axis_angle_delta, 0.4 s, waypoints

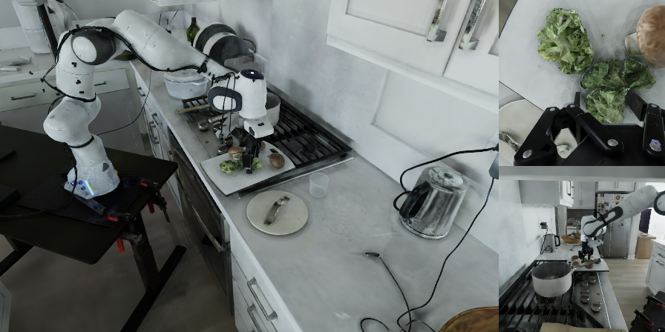R 636 102 61, 0 0 -100, 1 100 0, 68. Camera 905 -755 744, -25 76 -61, 95 31 0

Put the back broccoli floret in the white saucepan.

position: 0.3 0.2 0.1; rotation: 0.83 0.19 -0.52 0.4; gripper: 6.8
